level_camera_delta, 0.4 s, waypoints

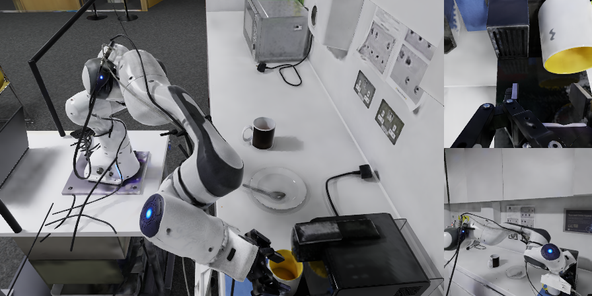R 130 652 329, 72 69 4, -4 -2 100, 62. Camera 819, 0 66 75, 100 0 0

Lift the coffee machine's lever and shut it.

R467425547502498429507
